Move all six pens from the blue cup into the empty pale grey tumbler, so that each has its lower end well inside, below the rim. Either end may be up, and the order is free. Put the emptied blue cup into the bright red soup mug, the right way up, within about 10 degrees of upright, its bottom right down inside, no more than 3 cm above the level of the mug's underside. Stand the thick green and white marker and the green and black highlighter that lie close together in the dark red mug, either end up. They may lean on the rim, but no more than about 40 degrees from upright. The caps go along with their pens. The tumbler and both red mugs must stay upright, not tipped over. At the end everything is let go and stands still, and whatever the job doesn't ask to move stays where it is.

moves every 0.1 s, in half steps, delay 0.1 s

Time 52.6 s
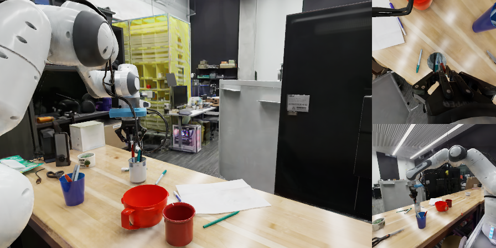C512 R441579480503599490400503498012e434482370

hold
hold
hold
hold
hold
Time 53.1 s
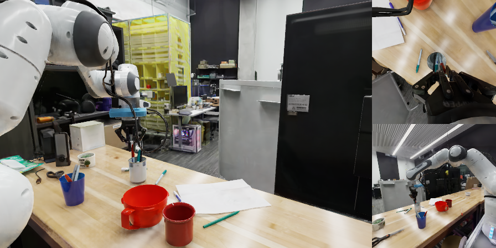C512 R441579480503600491400503497012e434482370

hold
R500500500499500502514
R500500500499500502511
R500500500500500500511
hold
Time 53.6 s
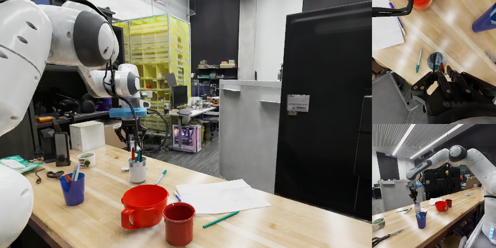C512 R441579480503600491400503498023e434482370

hold
hold
hold
hold
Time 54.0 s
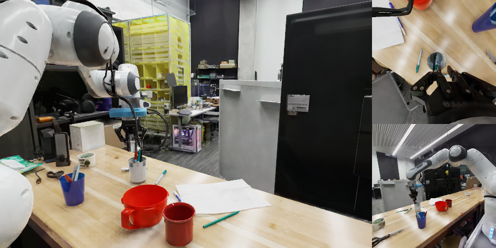C512 R441579480503600491400503497023e434481369

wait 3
R498478501504496499500
R496454501511494499500
R472440467523490499507
R453432427532484497507
R431448375537482496505
R417466331537480494500
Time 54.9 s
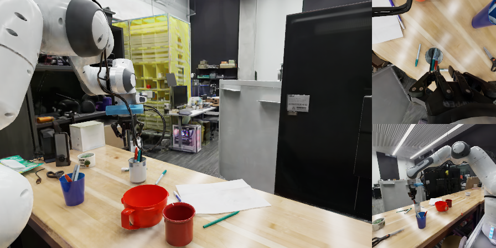C512 R435572481504600506400504493031e431473360

R413486301537482494500
R415516274531482495500
R419544254527482493500
R425560250527482493500
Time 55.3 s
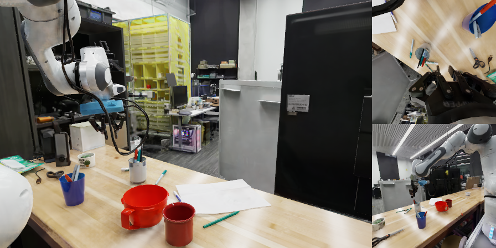C512 R419564465504595531402509485031e423460337

R427556261529484492500
R431534285536484492500
R439514319538486492500
R447506342537490494500
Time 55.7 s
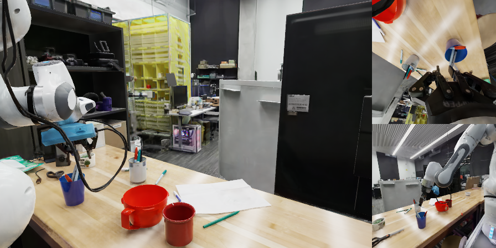C512 R404574436502589545404514476031e416455315

R465500379530494497500
R481498409524498497500
R498492445516500496500
R509488471511502497500
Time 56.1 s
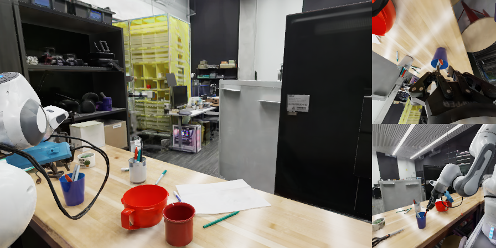C512 R397576421500583555405518473031e411456302

R514486488507504498500
R514486496504504499500
R513488498504504499500
R513490498504504499500
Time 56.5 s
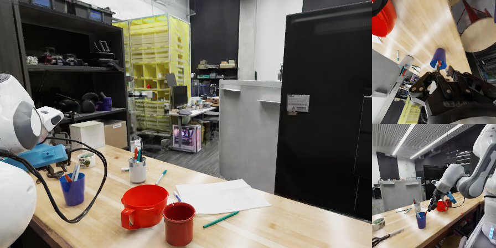C512 R397575420501583556406519473031e409456299

R511492497
R509494497
R507496498
hold
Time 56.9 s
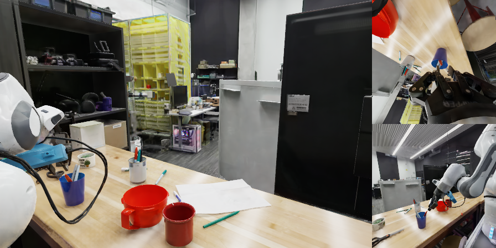C512 R398574419502582558405520475031e409457297

hold
hold
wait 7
R498520514
R498536529499500504500
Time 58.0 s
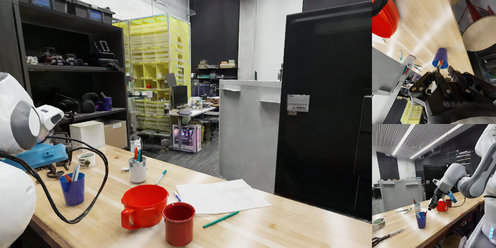C512 R399574419502581558405521475031e407457298

R497552539
R494560546496500507500
R490558549496500507500
R485552550498500508500
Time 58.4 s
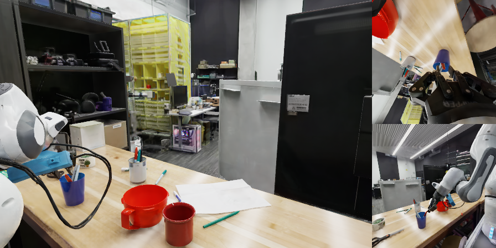C512 R401582423504581558405522476031e404457308

R484532539498498508500
R483516528498498508500
R485504521500498506500
R485500514
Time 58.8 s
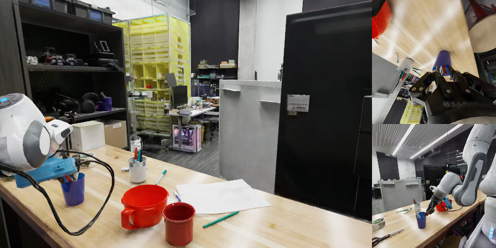C512 R400586426502582558405520475031e403457319

R488498511
R489498509
R491498508
R494500505
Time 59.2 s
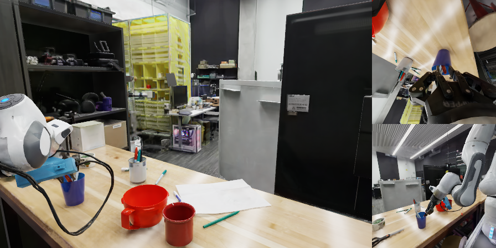C512 R399586427501581558405519475031e404457320

hold
hold
hold
hold
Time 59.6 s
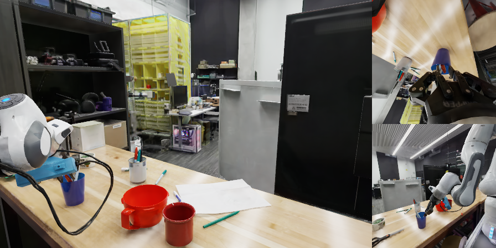C512 R399586428500581558405518475031e404457321

hold
hold
R500498500498500499470
R500498500498500499470
R500500500498500499473
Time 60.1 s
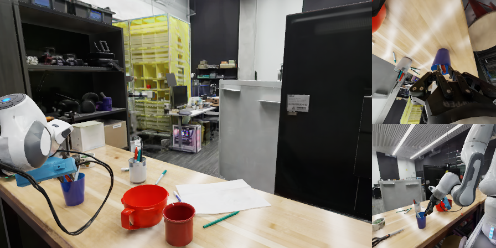C512 R399586428500581558405518475018e404457321

R499500498498500499482
R499502498498500499489
R499502498498500499489
R501502498498500499489
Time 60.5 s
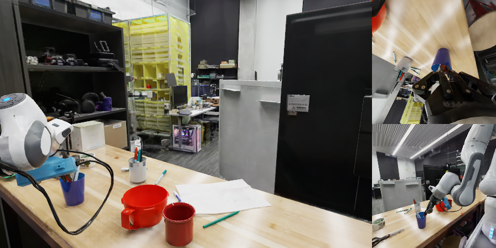C512 R399586428500581558405518475011e405457320

hold
hold
hold
hold
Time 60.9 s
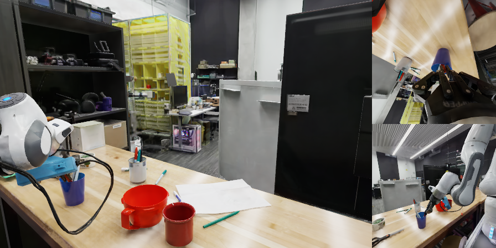C512 R399585428500582558405518475011e406457319

R500482492
R500462485
R499426477
R497396468
R497354476498506499490e556506314
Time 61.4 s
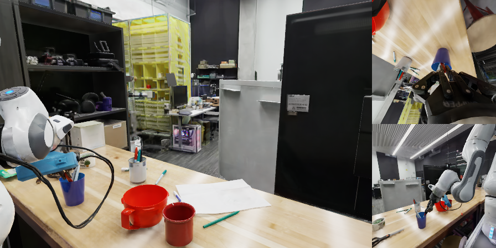C512 R399581427499584555405517472011e410456311

R494324484489510501490
R519322520480512504490
R545336553473512507490
R576378587466512509490
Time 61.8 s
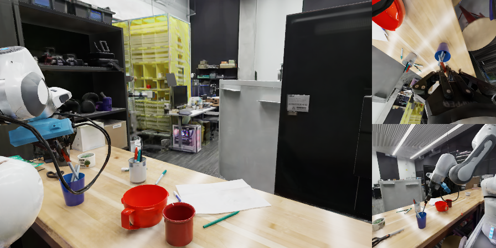C512 R400560427502588548405516475011e417456295

R595420616462510508490
R603464637458510508490
R606494655456510508490
R610516664455510510490
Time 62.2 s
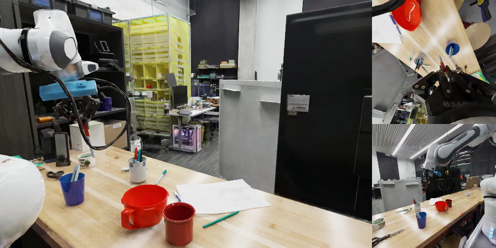C512 R416544438503595531403510479011e422456302

R610524671455508510490
R612528671457508510490
R611526673458508508490
R602526662462508509490
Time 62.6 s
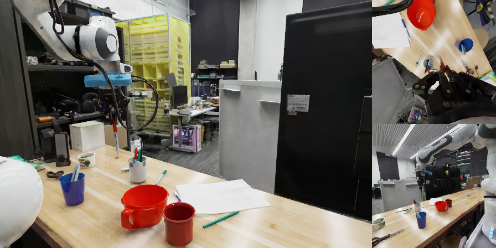C512 R434545456501600508402503483011e424458333

R593522657466508509490
R573510641479506508490
R556488634492504506490
R531466607503502505490
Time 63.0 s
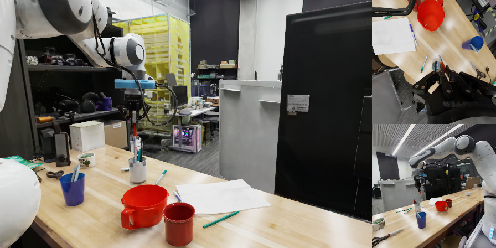C512 R450553472500599486401498487011e429473361

R510470570505502506490
R500486542504500507490
R498498529504500507490
R498506520502500507490
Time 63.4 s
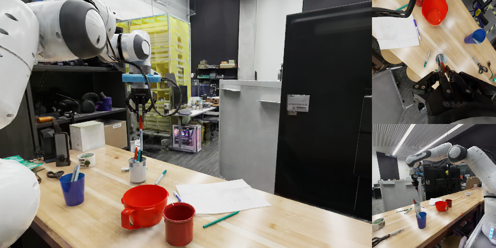C512 R451548479500599487401498488011e431481370

R499508518502502507490
R500508515
R500506508
R499502504
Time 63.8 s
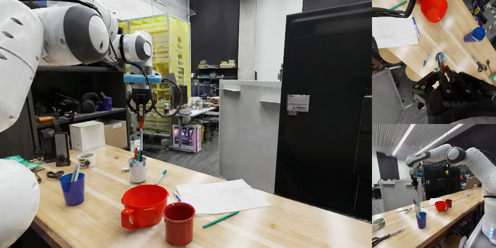C512 R451549481497599487401496488011e432483371

hold
R496496499
R497498497
hold
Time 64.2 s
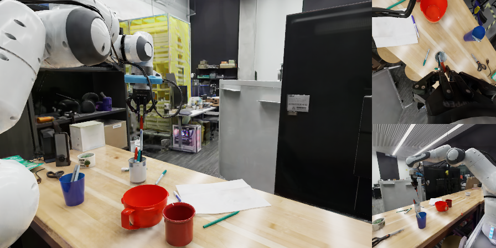C512 R451549481496599488401495488011e432483372

R499500496
R501500496
R501500496
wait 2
R499520496
R499542498502500501490
R501580498504500501490
R500610500508500500490
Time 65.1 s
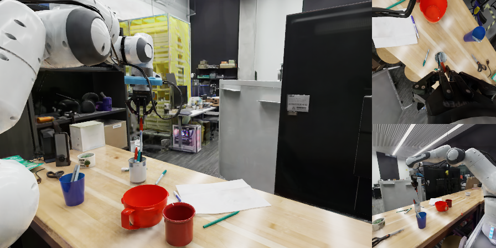C512 R451553481496599487401495488011e432483372

R501618496508500500490
R498612491508500502490
R498590491506498502490
R498572493506498502490
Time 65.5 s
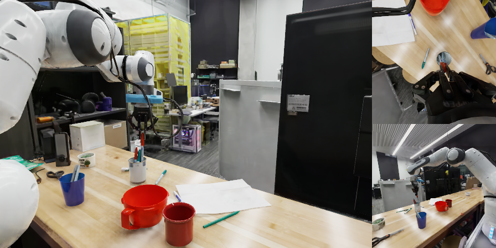C512 R451570481496599488401495489011e432483372

R499558498506498500490
R499552502506498500490
R499536504506498500490
R500522506
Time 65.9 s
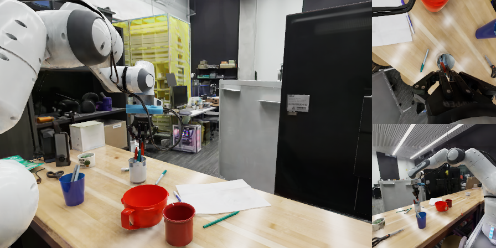C512 R451578479496599489401494489011e433484372

R500512506
R502506509
R502506509
R502506507
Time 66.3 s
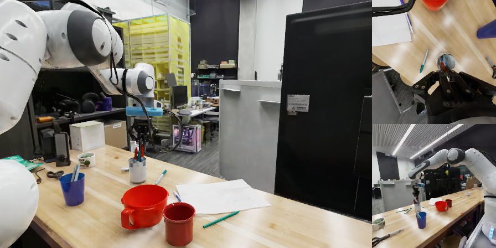C512 R451579480496599489401495489011e433484372

R501506504
R499504502
hold
hold
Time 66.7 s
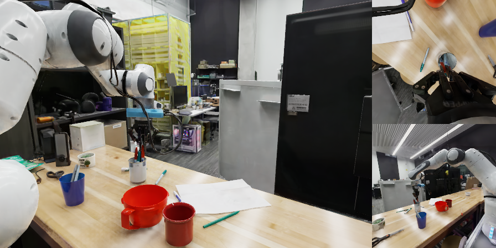C512 R451580481496600491401495488011e433484372

R499496498
R499496498
R499496498
R499496498
R501496498
R501498496
hold
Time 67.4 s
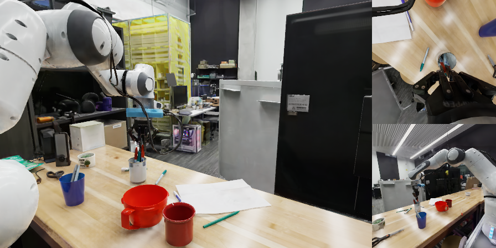C512 R451579481496600492401495488011e433483372

hold
R500500500500500500514
R500500500500500500512
R500500500500500500512
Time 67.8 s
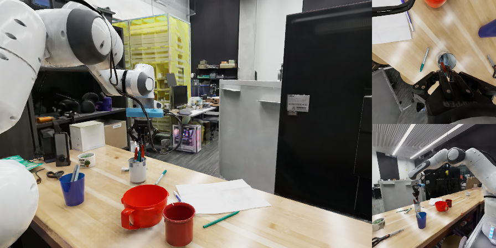C512 R451579480496600491401495488019e433483372

hold
hold
hold
hold
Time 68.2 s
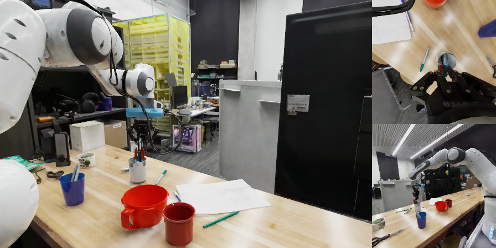C512 R451579480496600491401495488023e433483371

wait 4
R498476501497512497500
R496452501495522494500
R474440488491540489500
R453436476486554485500
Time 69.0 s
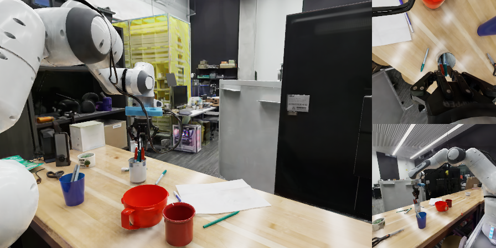C512 R451576480496600491400495496023e431482371

R426456461480562482500
R411476450479564479500
R405492442478566477500
R407502435478566475500
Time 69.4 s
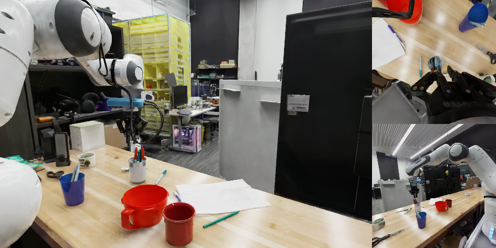C512 R436570475497599484404501526023e427479368

R412502430479568473500
R415500429479568473500
R415496427479568473500
R415494429479568473500
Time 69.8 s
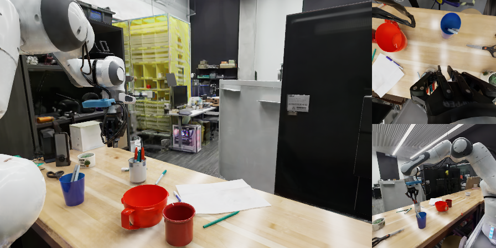C512 R420572466499597475418513556023e420477366

R414498431480568475500
R412502432480568475500
R412506432482566478500
R413510434482566478500
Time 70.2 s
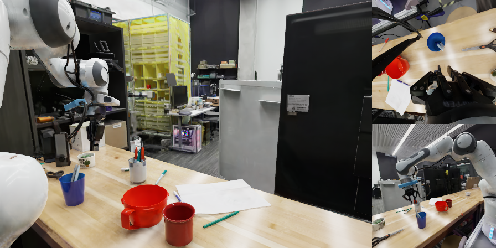C512 R405573457499594467442526577023e416475364

R431508446485554481500
R446504457486544483500
R473498471489530488500
R491494481492520491500
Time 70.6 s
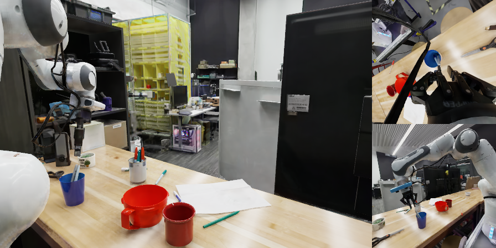C512 R394575451497593462462534586023e413474363

R502492488495512494500
R505492491495508494500
R502492492495506494500
R500492494495506494500
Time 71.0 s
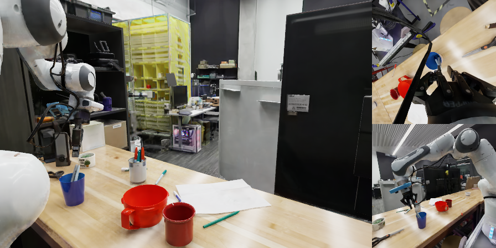C512 R395575450497592462465535587023e412474363

R499492496497504497500
R498494499
R499496502
R501498504
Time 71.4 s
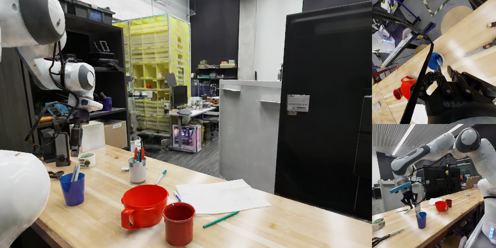C512 R394574449497592460467537587023e412474363

R501500504
R500500506
R499500504
R499502504
R499502504
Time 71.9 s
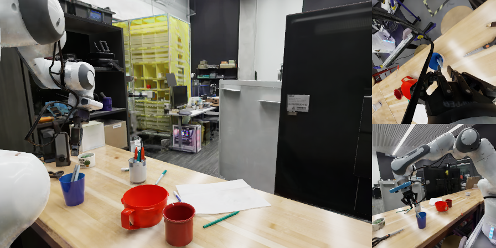C512 R395573449497592460467537587023e412474363

R499504504
R499504502
R502524494504500501500
R504544487506500502500
R506560481508500502500
R505568476508500502500
R502564473508500502500
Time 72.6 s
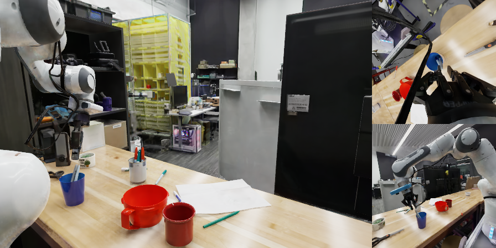C512 R395579448497592461468536588023e412474363

R500558473506498502500
R497538480506498502500
R498522487506498502500
R498510493506498502500
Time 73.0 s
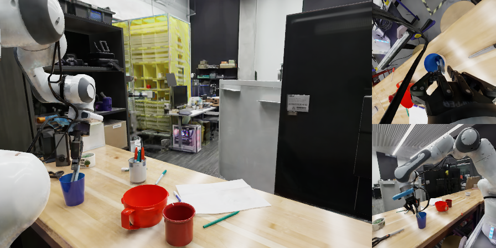C512 R395586445497592461469536588023e412474363

R499506496508498502500
R499506496508498502500
R498502491505498504500
R498498491
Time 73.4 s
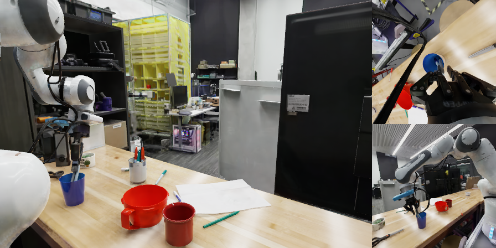C512 R395587446497593463468534589023e412474362

R500494494
R501494496
hold
hold
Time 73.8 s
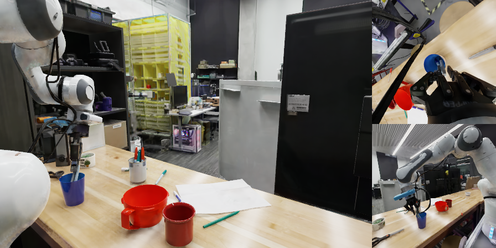C512 R395586444496593464467533589023e412472361

hold
R501504502
R501504504
R501504504500500500477
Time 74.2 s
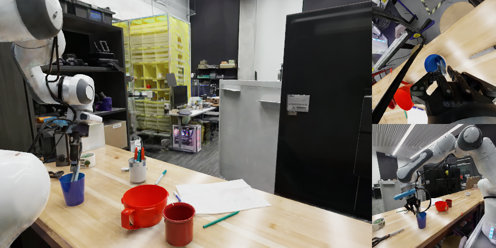C512 R395586444496593464467533589023e412472360

R501502504500500500477
R499502504498500499480
R499502504498500499490
R499502504498500499491
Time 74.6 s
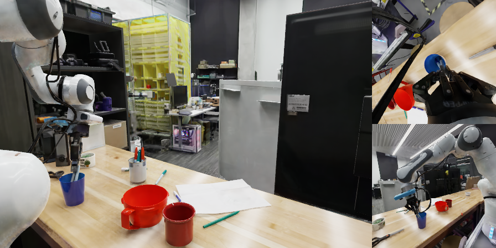C512 R395586444496593464467533589009e412472360

R499502504498500499491
R499502504498500499491
R499502504
hold
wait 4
